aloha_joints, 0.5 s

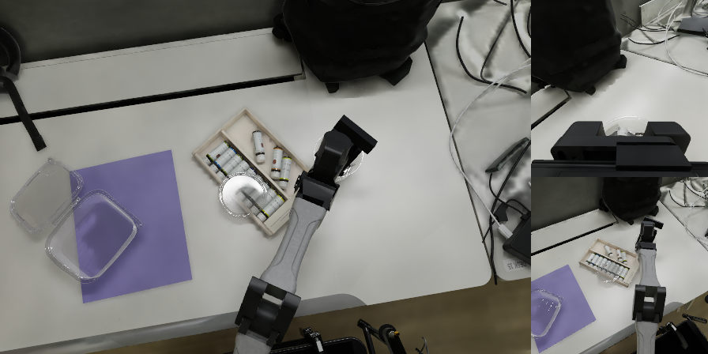R joints -34 171 155 -17 7 15, 587 -403 42, 62 -56 -55, -74 -66 -15, 20. Camera 251 -164 1089, 27 -5 -96, -18 -98 0
[-0.588, 2.989, 2.703, -0.304, 0.125, 0.267, 0.27]

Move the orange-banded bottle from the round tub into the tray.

[-0.588, 2.968, 2.677, -0.323, 0.120, 0.273, 0.19]
